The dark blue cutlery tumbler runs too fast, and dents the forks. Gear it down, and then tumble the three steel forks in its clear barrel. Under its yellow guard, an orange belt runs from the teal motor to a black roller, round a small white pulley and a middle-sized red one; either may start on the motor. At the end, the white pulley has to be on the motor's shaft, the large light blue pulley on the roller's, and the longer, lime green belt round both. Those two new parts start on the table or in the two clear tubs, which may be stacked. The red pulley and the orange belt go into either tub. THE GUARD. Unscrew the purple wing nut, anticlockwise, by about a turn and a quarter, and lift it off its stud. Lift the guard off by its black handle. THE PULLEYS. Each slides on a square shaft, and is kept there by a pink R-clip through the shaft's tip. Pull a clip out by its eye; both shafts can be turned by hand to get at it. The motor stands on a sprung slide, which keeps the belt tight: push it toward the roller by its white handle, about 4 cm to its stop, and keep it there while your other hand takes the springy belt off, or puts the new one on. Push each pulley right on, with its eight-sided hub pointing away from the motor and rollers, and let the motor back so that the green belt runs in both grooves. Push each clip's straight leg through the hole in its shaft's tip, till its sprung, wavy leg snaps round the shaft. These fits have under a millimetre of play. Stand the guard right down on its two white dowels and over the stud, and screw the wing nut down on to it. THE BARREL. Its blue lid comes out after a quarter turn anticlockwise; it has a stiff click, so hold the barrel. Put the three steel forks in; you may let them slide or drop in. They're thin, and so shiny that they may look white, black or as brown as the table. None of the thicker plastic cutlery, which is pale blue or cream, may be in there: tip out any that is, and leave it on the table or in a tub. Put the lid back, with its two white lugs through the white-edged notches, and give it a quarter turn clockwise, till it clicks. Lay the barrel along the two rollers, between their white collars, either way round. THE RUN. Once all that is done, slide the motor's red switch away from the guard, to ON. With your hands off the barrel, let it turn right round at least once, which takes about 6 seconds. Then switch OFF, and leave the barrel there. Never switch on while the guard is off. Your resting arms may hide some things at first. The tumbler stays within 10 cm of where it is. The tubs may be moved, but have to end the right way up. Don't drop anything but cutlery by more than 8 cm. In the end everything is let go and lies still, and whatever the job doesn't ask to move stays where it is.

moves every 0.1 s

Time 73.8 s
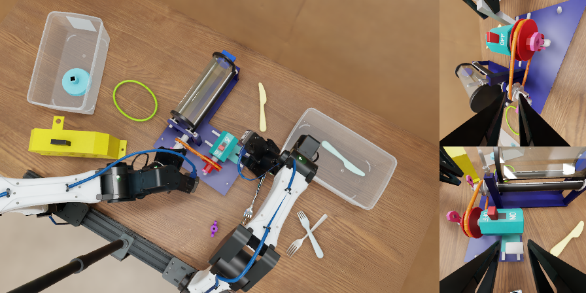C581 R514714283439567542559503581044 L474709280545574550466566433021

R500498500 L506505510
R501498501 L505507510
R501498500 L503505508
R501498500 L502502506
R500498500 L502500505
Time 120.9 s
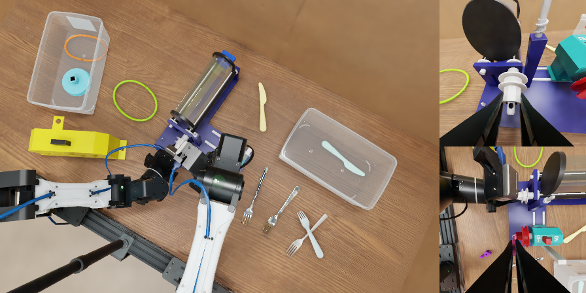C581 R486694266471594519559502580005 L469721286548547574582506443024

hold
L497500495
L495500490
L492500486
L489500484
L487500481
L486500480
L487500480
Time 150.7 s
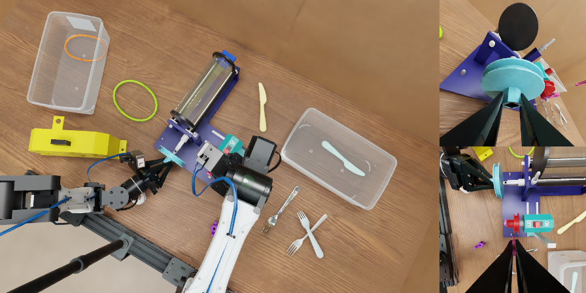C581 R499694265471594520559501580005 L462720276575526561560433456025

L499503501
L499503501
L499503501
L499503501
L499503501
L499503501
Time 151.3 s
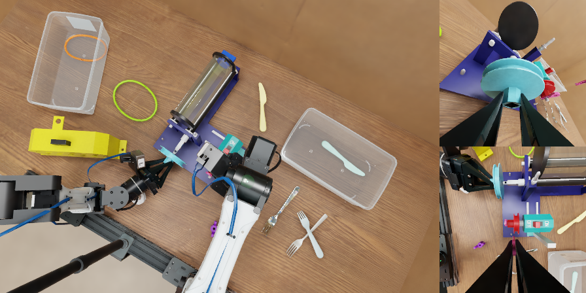C581 R499694265471594520559501580005 L463720276575526561560433455025

L499502501
hold
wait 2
L500501502500500500509
L501500504
L503500505
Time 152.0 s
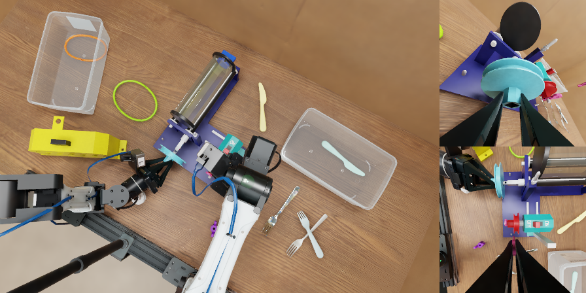C581 R499694265471594520559501580005 L462721277574526562560433456025

L505500506
L506499505
L507499506
L507500508
L506500507
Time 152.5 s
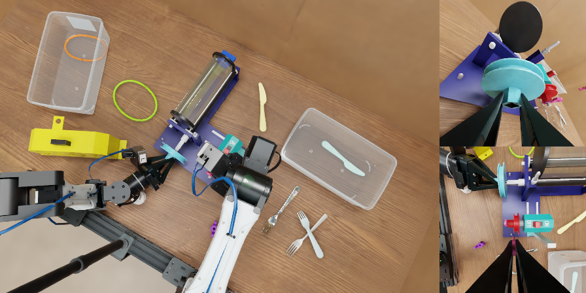C581 R499694265471594520559501580005 L464720279575526561559432456025

L506500507
L506500508
L506500507
L506500507
L506500508
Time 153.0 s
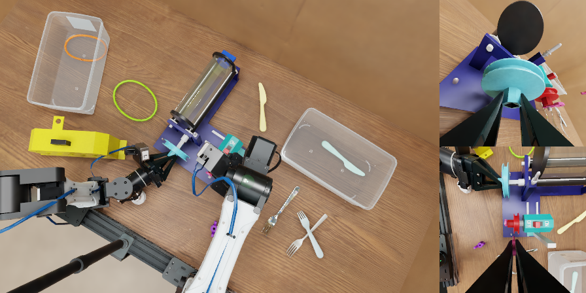C581 R499694265471594520559501580005 L466720281575526561559432456025

L506501508
L506501508
L506501508
L505501507
L505501508
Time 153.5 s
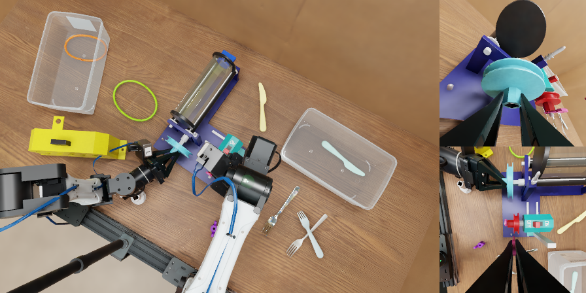C581 R499694265471594520559501580005 L467720283575526561559432456025

L506501508
L505500508
L506500509
L506500510
L506501509
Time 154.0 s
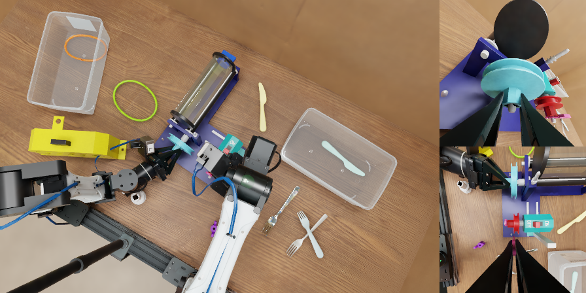C581 R499694265471594520559501580005 L469720286575526560559432456025

L504501506
L503501504
L502501503
L502501503
L502501503
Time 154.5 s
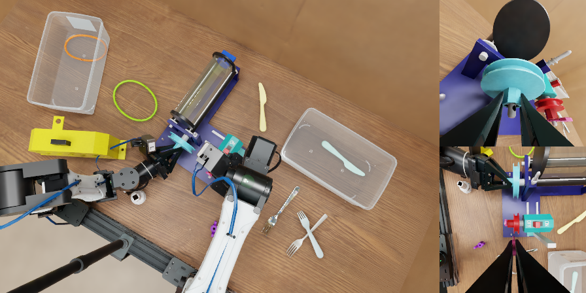C581 R499694265471594520559501580005 L470720286575526561559432456025

L501501502
L501500502
L501500502
L501500500
L502500499
L502500499501500500521
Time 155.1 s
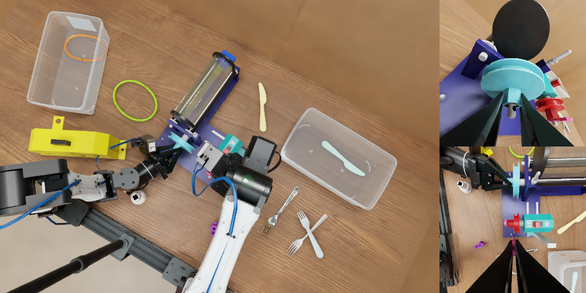C581 R499694265471594520559501580005 L470720286575526561559433456030

L501500499501500500521
L500501499500500500510
hold
L500498498
L500498499
L494499490
L488499481
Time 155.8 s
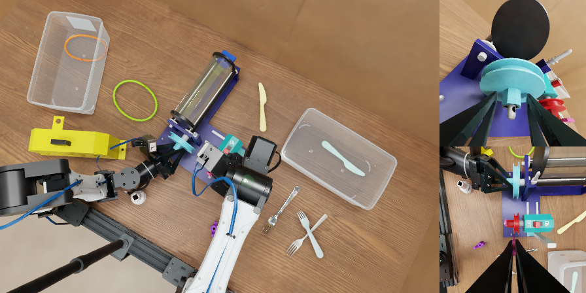C581 R499694265471594520559501580005 L470720286575526561559433455045

L483502478503499505515
L481503479505498509515
L483499486509497512507
L484499491512497515500
R487503506501499500496 L485500495513497515500
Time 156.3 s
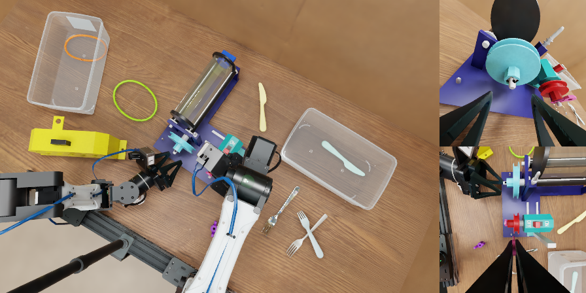C581 R499694265471594520560501580005 L466723279571531563568446450059

R473507513 L487499496512497514500
R462510516501500501496 L489498496511498513500
R467509510 L492495497509498509500
R469509510500502502496 L494493497508499507500
R468509513501503502496 L495494496509499508500
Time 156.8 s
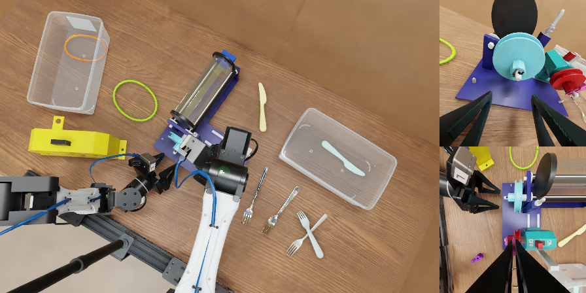C581 R487697272470593523558499582005 L463725277565534568576464446059

R461510514 L495494495509499509500
R470508508 L497492496508499507500
R471511509499503501496 L498491497508499506500
R470514512499503501496 L498490497508499506500
R467515512 L498492496508499507500
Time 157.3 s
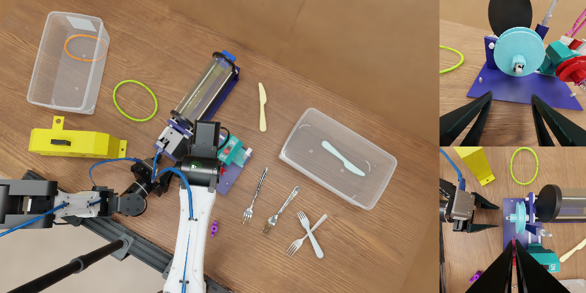C581 R474699279469591526558496582005 L461726276560536571580480443059

R471516509498502501496 L498491496507498506500
R478517508498503501496 L498491496508498507500
R483516505497503501496 L498491496508498506500
R486517503496502500496 L498490497508499505500
R488516503496501500496 L498491497507499505500
